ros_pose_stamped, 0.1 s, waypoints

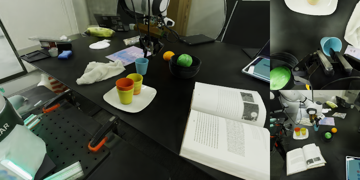R 686 134 116, -3 14 -99, -16 98 15, 36. Camera 48 -314 452, 61 53 -59, 64 -76 -1
pose: {position: {x: 0.6861, y: 0.1338, z: 0.1158}, orientation: {x: 0.079, y: -0.994, z: -0.073, w: 0.009}}
gripper: {position: 0.0359}

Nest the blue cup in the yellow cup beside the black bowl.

pose: {position: {x: 0.6893, y: 0.1368, z: 0.0853}, orientation: {x: 0.081, y: -0.994, z: -0.077, w: 0.007}}
gripper: {position: 0.0363}
